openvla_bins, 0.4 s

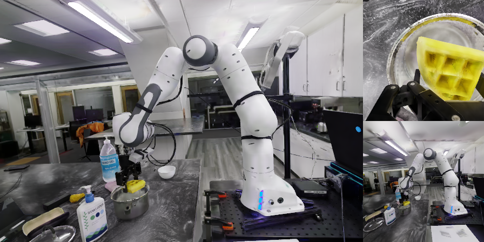R -233 309 869, 10 99 12, -42 15 -89, 71. Camera 516, -8 -99 -13

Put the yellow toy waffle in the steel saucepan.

131 160 132 128 128 128 93
